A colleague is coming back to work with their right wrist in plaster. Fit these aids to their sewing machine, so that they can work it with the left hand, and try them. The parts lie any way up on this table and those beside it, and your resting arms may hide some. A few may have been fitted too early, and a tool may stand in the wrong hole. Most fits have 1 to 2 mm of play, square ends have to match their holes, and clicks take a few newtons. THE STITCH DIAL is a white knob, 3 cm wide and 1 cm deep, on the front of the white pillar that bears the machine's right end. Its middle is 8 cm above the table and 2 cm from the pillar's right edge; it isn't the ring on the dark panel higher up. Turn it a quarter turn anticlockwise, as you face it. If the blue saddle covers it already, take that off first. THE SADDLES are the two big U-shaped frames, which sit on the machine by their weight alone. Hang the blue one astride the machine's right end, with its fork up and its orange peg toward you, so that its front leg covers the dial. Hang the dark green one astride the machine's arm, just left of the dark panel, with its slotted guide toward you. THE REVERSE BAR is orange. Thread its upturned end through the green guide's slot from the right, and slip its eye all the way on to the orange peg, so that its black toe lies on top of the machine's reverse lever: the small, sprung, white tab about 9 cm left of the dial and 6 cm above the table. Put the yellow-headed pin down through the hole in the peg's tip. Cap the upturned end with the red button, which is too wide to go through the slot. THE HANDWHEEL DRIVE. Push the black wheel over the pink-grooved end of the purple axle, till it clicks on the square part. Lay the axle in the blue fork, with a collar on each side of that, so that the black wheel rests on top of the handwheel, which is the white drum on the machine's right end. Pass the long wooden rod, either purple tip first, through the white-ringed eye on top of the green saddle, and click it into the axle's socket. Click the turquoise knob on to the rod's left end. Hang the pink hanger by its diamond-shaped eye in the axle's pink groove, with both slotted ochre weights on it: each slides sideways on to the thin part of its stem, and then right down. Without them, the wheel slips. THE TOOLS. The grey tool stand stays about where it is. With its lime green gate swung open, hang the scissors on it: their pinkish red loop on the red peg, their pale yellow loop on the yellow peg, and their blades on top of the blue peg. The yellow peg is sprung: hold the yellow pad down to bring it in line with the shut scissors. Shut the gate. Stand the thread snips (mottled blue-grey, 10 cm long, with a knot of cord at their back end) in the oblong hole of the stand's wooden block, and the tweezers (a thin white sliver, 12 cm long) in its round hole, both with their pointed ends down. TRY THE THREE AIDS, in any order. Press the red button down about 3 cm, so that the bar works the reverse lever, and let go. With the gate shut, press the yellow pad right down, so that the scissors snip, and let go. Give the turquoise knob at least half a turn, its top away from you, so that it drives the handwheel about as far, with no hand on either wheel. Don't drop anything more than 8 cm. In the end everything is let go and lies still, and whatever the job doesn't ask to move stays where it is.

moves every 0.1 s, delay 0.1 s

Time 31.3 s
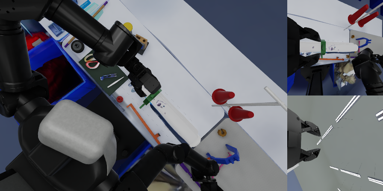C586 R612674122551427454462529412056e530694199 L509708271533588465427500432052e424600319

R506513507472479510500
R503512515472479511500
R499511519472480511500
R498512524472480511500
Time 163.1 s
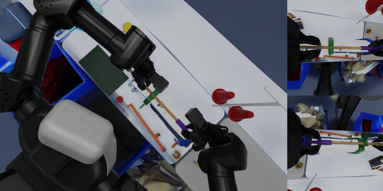C586 R549717227474596502572518567023e545611156 L503717277510595471427487433015e433635329

R500500500500500499520 L500499500500500501520
R503500499500501499508 L499501504501500501508
R502500499 L499502503
R502501499 L498502501
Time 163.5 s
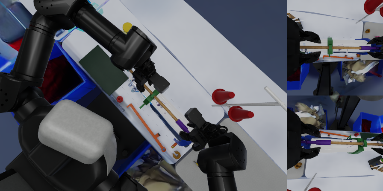C586 R549716227474596503572518567044e545611156 L504716277510595471427487433035e434635328

L498501500
hold
R503492499 L499491503
R505483499 L498483506
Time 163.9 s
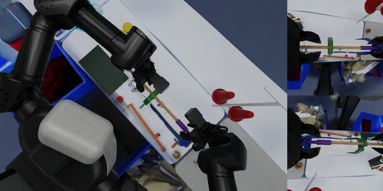C586 R549716227474596502572518567044e545611156 L503716277509595471427486433035e434634328

R508474501 L499475509
R509471501 L499472509499499499500
R505477498 L499476505495497497500e480484506
R499484495 L497482501491495495500e473493510
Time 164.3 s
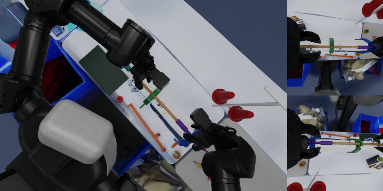C586 R552707226474596502572518566044e543609152 L502707279509594468427485433035e430630329

R485500488503500500495 L494489497486493493500
R476512483504501500495e494527465 L493491491481492491500
R465523478504501502493 L491492489478491490500
R462526479506501502500 L490492489478490490500
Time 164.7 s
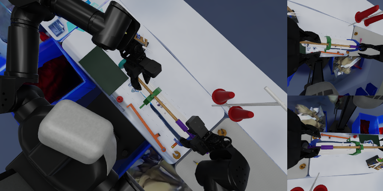C586 R546708220474596506574516566040e540614143 L500701276523583450431477431035e415633334

R473516487504501501500 L493496495487494495500
R476521490505501501500 L493496494487494495500
R472534488507502501500 L494490489481492491500
R467545484506503503500 L489494490478490491500
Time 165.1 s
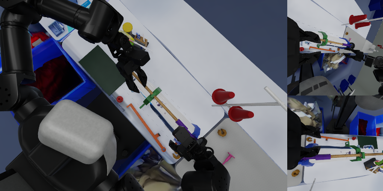C586 R535718215474595515575510566037e535620133 L498698272538566435436468431035e397642336

R469547486507504503500 L489494489477490491500e450528490
R470549489507504503500 L488493488477490492500e453525487
R471551489506504503500 L488494489478490492500
R471551493507503504500 L488494489478491491500
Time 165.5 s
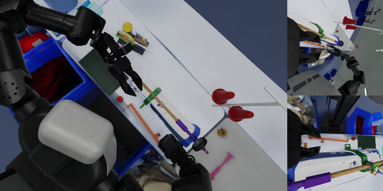C586 R524737212473592528578504563037e533621130 L495693267555535425439455434035e378652333

R473550493507503504500 L488496489479492492500
R477543495505503503500 L489499490482493494496
R480537497503503503500 L490499491484494495500
R486527502 L492499493488495497500
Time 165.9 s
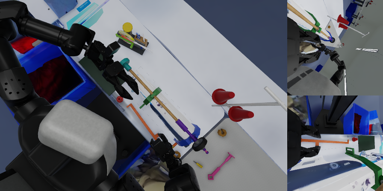C586 R515756211472588538580500560037e536633130 L491690264567506426440446442034e368657328

R491520503 L494501495491496498500
R496510504 L497500497495498499500
R499503502 L498502498
hold
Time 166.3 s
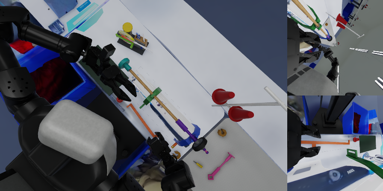C586 R512763212471587539581500559037e537641130 L490690262570497429441441445032e366659327

hold
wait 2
R498505502
R497511505
R496513506
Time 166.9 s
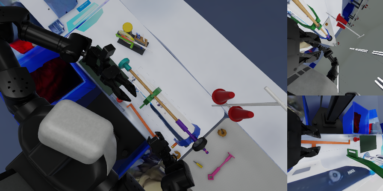C586 R512764213471587539581500559037e537643130 L489690262570496429441441445032e366659327

R496512506
R496512506
R497509504
R497509504
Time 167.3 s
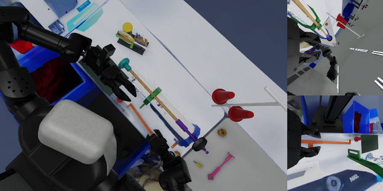C586 R510769216471587539581500559037e536651130 L489690262570496429441441445032e366659327

R497511504
R495512505
R496512504
R497507502499500500463
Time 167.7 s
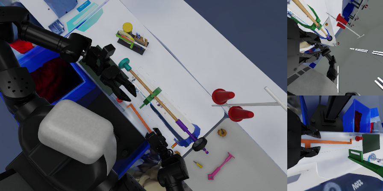C586 R509773218471587539581500559037e536656131 L489690262570496429441441445032e366659327

R498502500499500500463
R499499501500500500473
R499499502501500500485
R499499502501500500485
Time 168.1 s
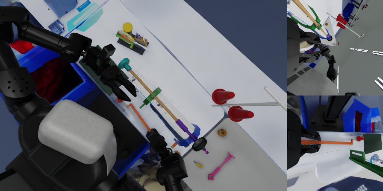C586 R509775217471588538581501559016e535658131 L489690262570496429441441445032e366659327

R499499501500500500485
R499494500
R499487501
R502488501
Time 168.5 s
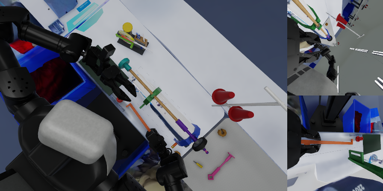C586 R508773217471588538581501559016e536657131 L489690262570496429441441445032e366659327

R503488501
R502486501
R503485501
R502486501
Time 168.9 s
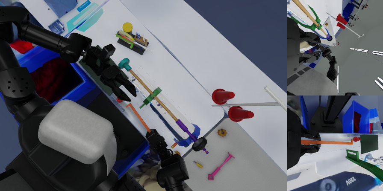C586 R508768217471588538581501559016e536652131 L489690262570496429441441445032e366659327

R502486501
R502485501
R503489501
R502495501
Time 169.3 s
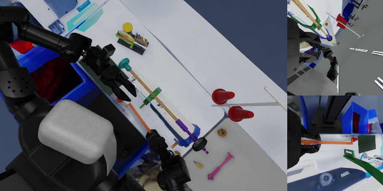C586 R508763217471588538581501559016e537648131 L489690262570496429441441445032e366659327

R501499501
hold
R502499501
R502499501
hold
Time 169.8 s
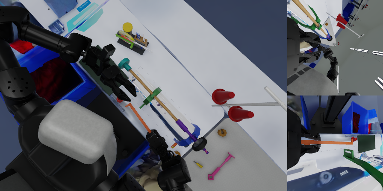C586 R508762218471588538581501559016e537646131 L489690262570496429441441445032e366659327

hold
hold
R496489499500500502490
R492479497500500504490
R488464495499501506490
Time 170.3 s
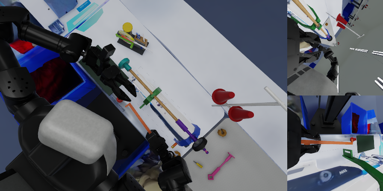C586 R507759217469587538581503559016e537643131 L489690262570496429441441445032e366659327

R484455493498502509490
R483449494499501510490
R483449493499501510490
R483449493498502511490
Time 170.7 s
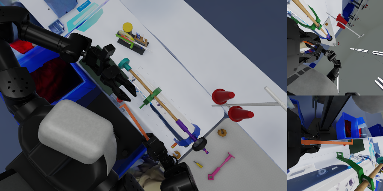C586 R500740215458583538581515556016e535625131 L489690262570496429441441445032e366659327

R483449494497502512490
R483449496498502513490
R483449497498502514490
R485449498498503515490
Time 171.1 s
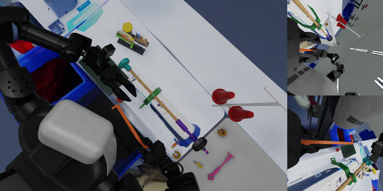C586 R492718213443574536578534553016e526606132 L489690262570496429441441445032e366659327

R488447501499503515490e473467505
R495449507501504514490e478475505
R501451513503505514490
R512461522505505512490
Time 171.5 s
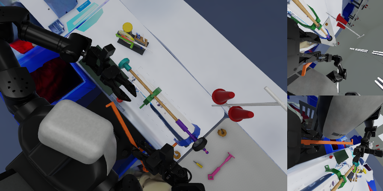C586 R487696214429558540570552549016e518595133 L489690262570496429441441445032e366659327

R519471528507504511490
R520481526506503510490
R520488521505503508490
R519503522506503507490
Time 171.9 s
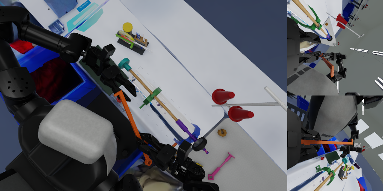C586 R494684225424543548565558549016e522600133 L489690262570496429441441445032e366659327

R520517525508503508490
R517524524507502507490 L505500495
R514526522506502506490 L510500489
R510520517505501505490 L514499484
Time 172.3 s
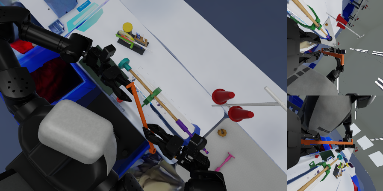C586 R501691234422531555561559553016e534617133 L491690261570497429441441445032e367660327

R508516513504501504490 L515498482
R505508507502501502490 L513498485
R501502502 L510498488
L506499494
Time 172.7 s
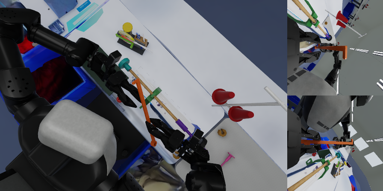C586 R504696239422525557559559555016e538631133 L496689255570497429441441445032e373664328

L502500498
L501500501
hold
L504500497
L507499494
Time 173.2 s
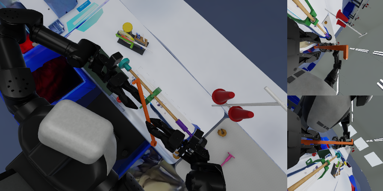C586 R504696239422525557559559555016e538630133 L497689253570496429441441445032e374665329

L507498493
L506498495
L506498496
L505499495
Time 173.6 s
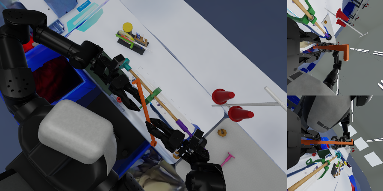C586 R504696239422525557559559555016e538630133 L499689251570496429441441445032e377666329

L505499495
L505499496
L504499497
L504499497
